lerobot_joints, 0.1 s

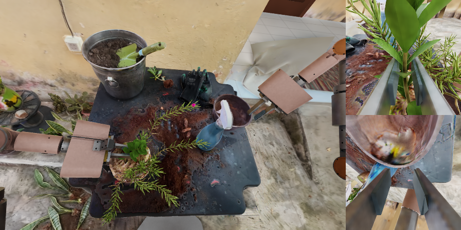R joints 150 -80 -86 -56 37 128 37, 522 -279 170, -19 49 -85, -50 -79 -35, 29. L joints -101 -88 91 -105 -75 101 65, 415 166 158, -7 -94 -34, -100 7 1, 15. Camera 269 117 605, 51 -17 -84, -12 -99 12
{"right_j1.pos": 149.7, "right_j2.pos": -80.4, "right_j3.pos": -86.1, "right_j4.pos": -55.8, "right_j5.pos": 36.8, "right_j6.pos": 127.9, "right_j7.pos": 37.0, "right_grip.pos": 37, "left_j1.pos": -101.4, "left_j2.pos": -88.2, "left_j3.pos": 91.4, "left_j4.pos": -105.2, "left_j5.pos": -75.3, "left_j6.pos": 101.0, "left_j7.pos": 64.9, "left_grip.pos": 19}

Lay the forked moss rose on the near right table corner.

{"right_j1.pos": 146.0, "right_j2.pos": -81.6, "right_j3.pos": -90.1, "right_j4.pos": -69.3, "right_j5.pos": 40.0, "right_j6.pos": 128.1, "right_j7.pos": 33.5, "right_grip.pos": 35, "left_j1.pos": -101.4, "left_j2.pos": -88.2, "left_j3.pos": 91.4, "left_j4.pos": -105.2, "left_j5.pos": -75.3, "left_j6.pos": 101.0, "left_j7.pos": 64.9, "left_grip.pos": 17}
